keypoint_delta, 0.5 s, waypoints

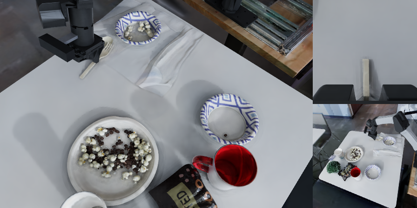R -186 561 454, -16 96 -23, -83 -1 55, 8. Camera 578, 0 88 47, 100 0 0

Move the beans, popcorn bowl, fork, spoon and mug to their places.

R547417502482497498491496493
